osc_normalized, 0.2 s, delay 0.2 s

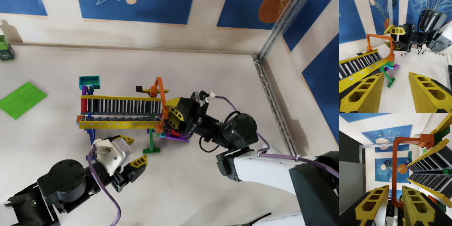R 311 -77 226, 42 89 15, -2 17 -99, 24. L 214 -2 187, 61 -77 -17, -79 -62 0, 46. Camera -1 -2 699, 53 -14 -84, -8 -99 12

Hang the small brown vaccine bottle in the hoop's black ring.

[0.013, -0.188, -0.193, -0.294, -0.001, -0.209, 0.00, 0.000, 0.000, 0.000, 0.000, 0.000, 0.000, 0.01]
